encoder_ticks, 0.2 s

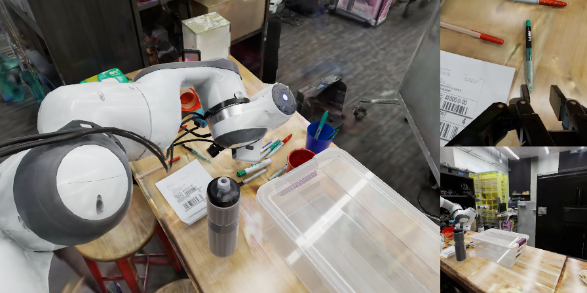R joints -99 -50 126 -95 84 114 66, 496 530 84, -16 55 -82, 96 29 1, 30. Camera 159 -11 772, 38 57 -73, 83 -55 0
921,1483,3478,963,3002,3343,2800,30

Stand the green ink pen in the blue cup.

914,1474,3483,977,3004,3331,2811,30
